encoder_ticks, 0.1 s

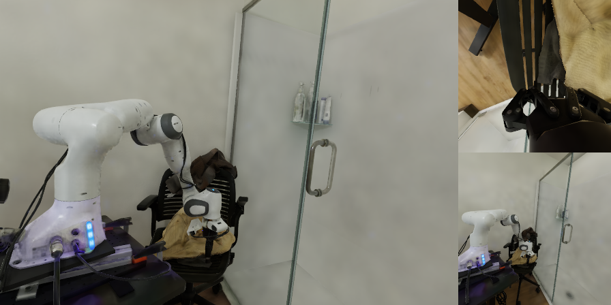R joints 25 77 -17 -92 57 160 12, 559 29 -146, -1 0 -100, 74 68 0, 58. Camera -196 -744 518, 73 67 -12, 68 -73 7
2335,2922,1849,997,2692,3865,2189,58

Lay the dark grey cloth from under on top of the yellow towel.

2328,2943,1855,1015,2690,3873,2183,58
